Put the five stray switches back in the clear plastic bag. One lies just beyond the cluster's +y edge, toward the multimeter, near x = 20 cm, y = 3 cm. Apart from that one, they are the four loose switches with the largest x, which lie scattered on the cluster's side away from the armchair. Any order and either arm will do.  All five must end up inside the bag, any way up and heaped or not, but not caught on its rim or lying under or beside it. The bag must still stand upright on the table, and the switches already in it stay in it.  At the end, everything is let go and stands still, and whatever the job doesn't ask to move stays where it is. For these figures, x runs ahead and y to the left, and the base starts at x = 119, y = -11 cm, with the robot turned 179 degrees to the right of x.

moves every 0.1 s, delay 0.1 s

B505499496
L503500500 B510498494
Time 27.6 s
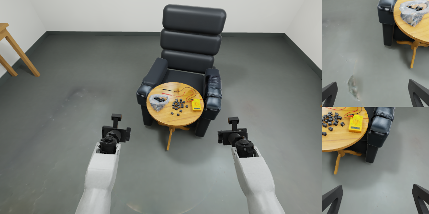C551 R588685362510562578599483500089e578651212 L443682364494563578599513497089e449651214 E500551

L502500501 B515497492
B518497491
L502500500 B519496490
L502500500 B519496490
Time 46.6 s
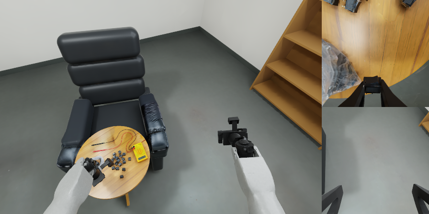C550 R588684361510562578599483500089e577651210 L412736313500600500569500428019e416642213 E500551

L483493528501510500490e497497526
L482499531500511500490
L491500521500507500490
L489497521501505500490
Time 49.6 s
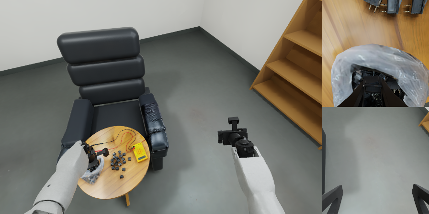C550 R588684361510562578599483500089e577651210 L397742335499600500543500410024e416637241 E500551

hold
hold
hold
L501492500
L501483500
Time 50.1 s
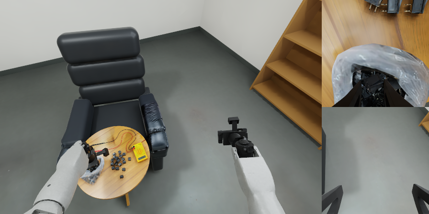C550 R588684361510562578599483500089e577651210 L398742336499600500543500410028e415637241 E500551

L505477503500502500500
L504478501500504500500
L516486503500506500509
L529494505500508500509
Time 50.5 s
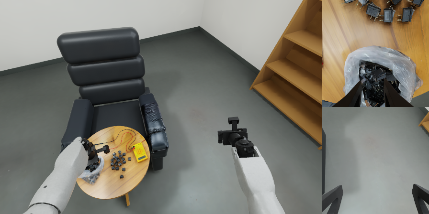C550 R588684361510562578599483500089e577651210 L400734337500600501540501408029e413637238 E500551

L537499507500509500505
L543500509500510499500
L540498510500509499500
L537496512501509500500
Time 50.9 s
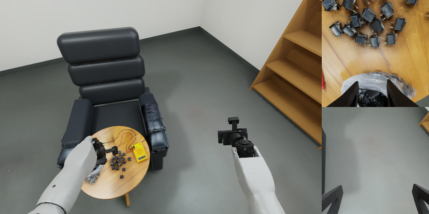C550 R588684361510562578599483500089e577651210 L413735338499600499528500404035e416638239 E500551

L537497512501509500500
L537498510500509499500
L539498510500509499500
L539498511500509500500
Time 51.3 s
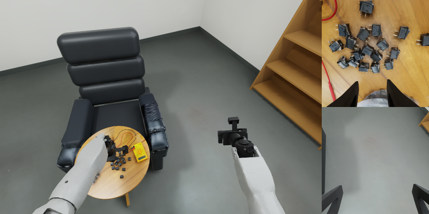C550 R588684361510562578599483500089e577651210 L427734342499600500516500401035e420639242 E500551

L529498508500507500500
L527499508501506499500
L526501507500506500500
L517501505500504500500
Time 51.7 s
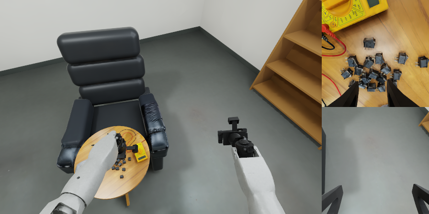C550 R588684361510562578599483500089e577651210 L440734345500600500505500400035e425640245 E500551

L514506505500504499500
L513511503500505499500
L509510503500503500500
L507509502500502500500
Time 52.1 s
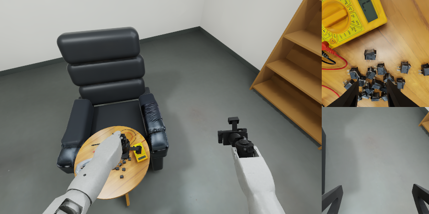C550 R588684361510562578599483500089e577651210 L444737346500600500500500400035e428640248 E500551

L504510501500502500500
L501509501
L501508501500502500500
L502507501
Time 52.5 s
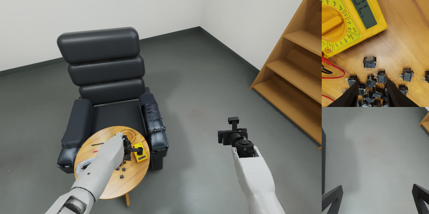C550 R588684361510562578599483500089e577651210 L445741346500600500497500400035e431640249 E500551

L502506501
L502507501
L502506501
L502502501
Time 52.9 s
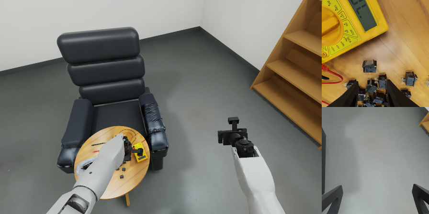C550 R588684361510562578599483500089e577651210 L445744346500600500496500400035e432640251 E500551

L502500501
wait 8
L501504501
L503508503
L503509502
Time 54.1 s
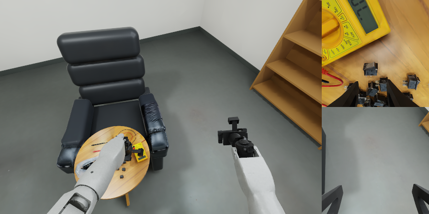C550 R588684361510562578599483500089e577651210 L446745347500600500496500400035e433640252 E500551

L504509502
L501511501
L500513500
L500510499
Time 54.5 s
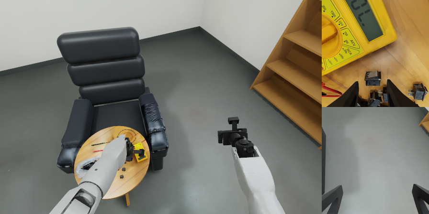C550 R588684361510562578599483500089e577651210 L447750347500600500496500400035e437639255 E500551

L501507499
L500503500500500500471
L499501500500500500471
L499500500500500500485
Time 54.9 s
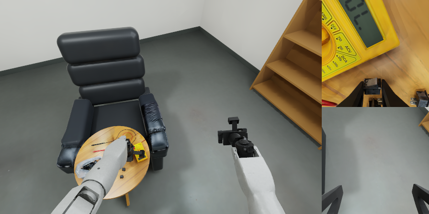C550 R588684361510562578599483500089e577651210 L447752347500600500496500400021e439639256 E500551

L499500500500499501488
L499500500500499500488
L499500499500500500488
L500492499
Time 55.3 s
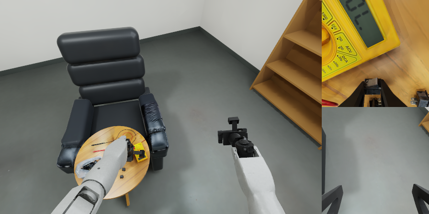C550 R588684361510562578599483500089e577651210 L447752347500600500496500400020e438639256 E500551

L499484500
L496472500
L489467497
L484471495
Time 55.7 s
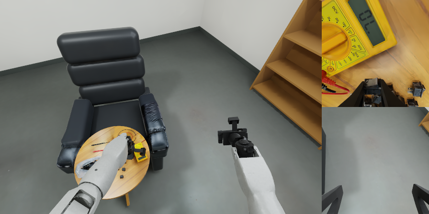C550 R588684361510562578599483500089e577651210 L449744348500600501495501400020e435639253 E500551

L482478494
L490489495
L495497496
L499500498
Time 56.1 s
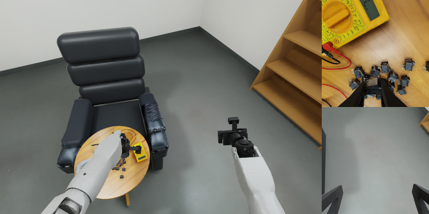C550 R588684361510562578599483500089e577651210 L443736348499600501495501400020e427639248 E500551

L501501498
L501501498
hold
hold
hold
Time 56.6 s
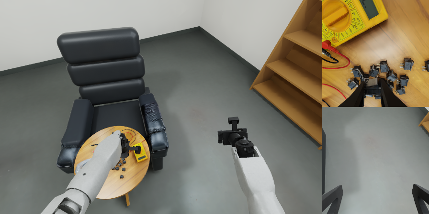C550 R588684361510562578599483500089e577651210 L443736347499600501495501400020e427639248 E500551

hold
L492496498500503500490
L484492496500506500490
L471491493500509500490
L458491492500510501490
L464493493500508502490
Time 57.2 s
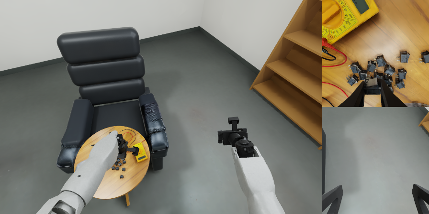C550 R588684361510562578599483500089e577651210 L441734346501600501488501401020e423639246 E500551

L465496492500509501490
L466496493500511500490
L466497492500511501490
L461498492501511501490
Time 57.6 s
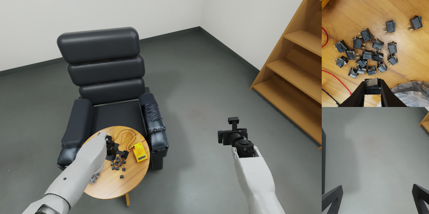C550 R588684361510562578599483500089e577651210 L426732342501600500473500404020e413635243 E500551

L459499492501511501490
L458500491500511501490
L459500491500512501490
L458500491500512501490
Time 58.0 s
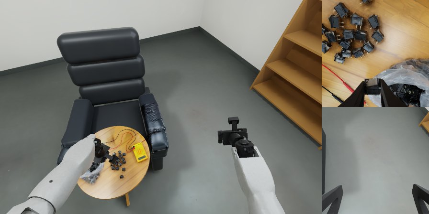C550 R588684361510562578599483500089e577651210 L413732339501600500457501410020e405631240 E500551

L464499492500509502490
L465499492500508502490
L466500492500510501490
L468506493500509501490
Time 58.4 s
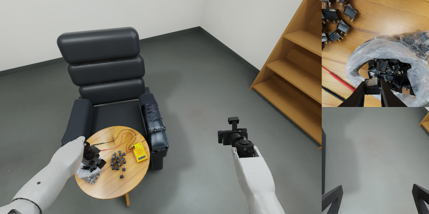C550 R588684361510562578599483500089e577651210 L400732335501600501445501416020e398628239 E500551

L471510495500507501490
L482515497500504501490
L491517502
L499514503
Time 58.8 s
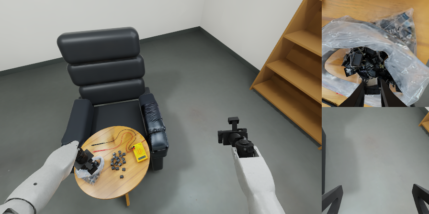C550 R588684361510562578599483500089e577651210 L390738332499600500439499421020e397626240 E500551

L504511502
L503505502500500499514
L500500503500500500508
L498499503500500500506
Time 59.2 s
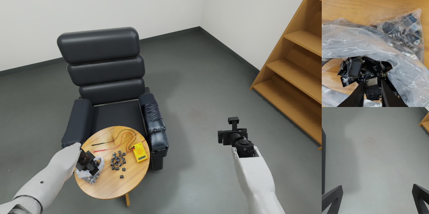C550 R588684361510562578599483500089e577651210 L391742332500600500439500421024e400627242 E500551

L498499502
L498498502
L500498502
L499490501
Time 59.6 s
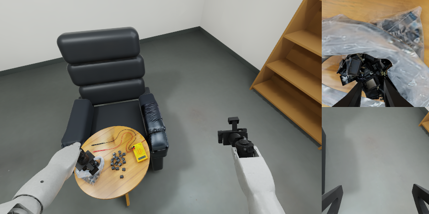C550 R588684361510562578599483500089e577651210 L390742332500600500439500421028e399627242 E500551

L499482500
L505478500501503500500
L504479497501506501500
L517488491500508501508
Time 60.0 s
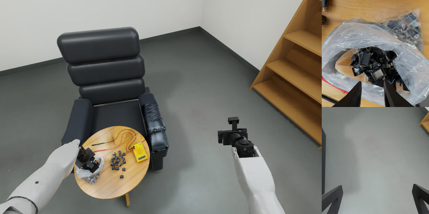C550 R588684361510562578599483500089e577651210 L393735334500600501436501423028e397626240 E500551

L530495489499510500508
L537500488499512500506e495498493
L539502489500512499500e497499494
L534499491500511500500
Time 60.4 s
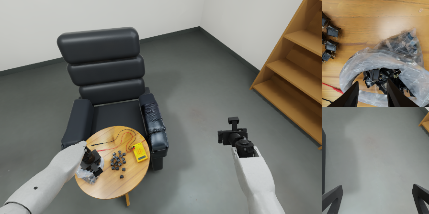C550 R588684361510562578599483500089e577651210 L404733329500600499426500433035e394625236 E500551

L531497494501511500500
L533499492501512500500
L536499491500511500500
L536500490500511500500
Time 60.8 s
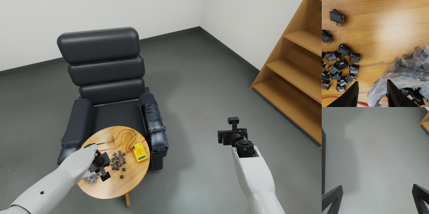C550 R588684361510562578599483500089e577651210 L417733327500600501416500445035e394626235 E500551

L536500490500512500500
L530500492500509499500
L527501493500508499500
L526502493500508500500e502500505
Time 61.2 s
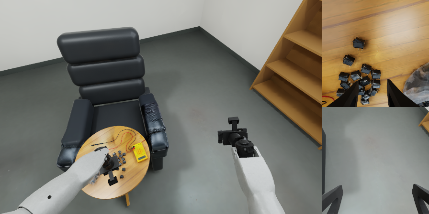C550 R588684361510562578599483500089e577651210 L430733323500600500409500458035e395627234 E500551

L519501496500506500500e500498506
L514505499500505500500
L509507504501504500500
L508508502501504500500
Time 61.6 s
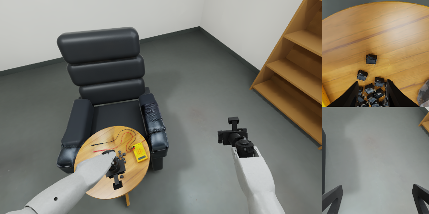C550 R588684361510562578599483500089e577651210 L437735320500600500406500466035e397627235 E500551

L507511498500503500500
L504511498500503500500
L501511499e502499508
L500508500500502500500e500498508
